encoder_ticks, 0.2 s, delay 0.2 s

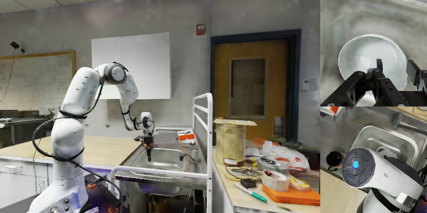R joints -10 19 13 -133 -25 143 68, 496 7 1, -7 -18 -98, 69 70 -18, 43. Camera -138 -680 428, 74 67 -4, 67 -74 -1
1938,2262,2196,540,1764,3678,2818,43

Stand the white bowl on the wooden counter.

1966,2364,2166,657,1737,3659,2857,40
